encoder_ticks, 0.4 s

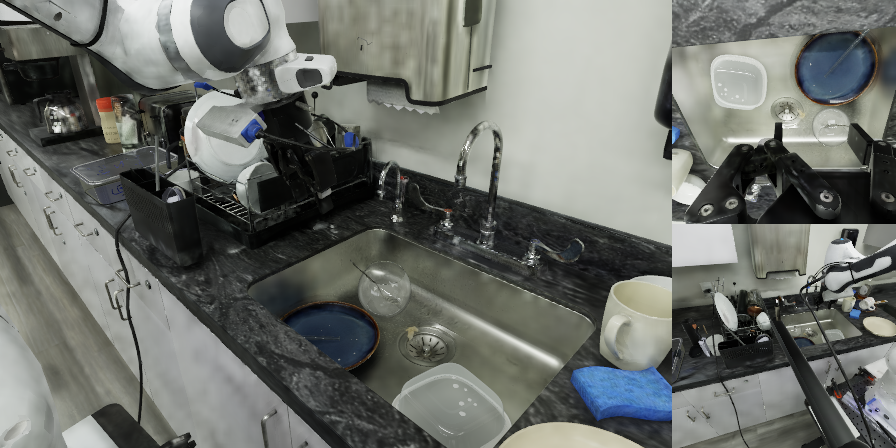R joints -3 -23 14 -143 -6 132 26, 462 64 225, 21 -13 -97, 23 97 -8, 65. Camera 10 -375 498, 67 59 -45, 64 -76 -4
2016,1786,2208,416,1982,3550,2345,65

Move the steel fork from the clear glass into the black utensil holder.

1975,1908,2279,460,1894,3647,2523,59
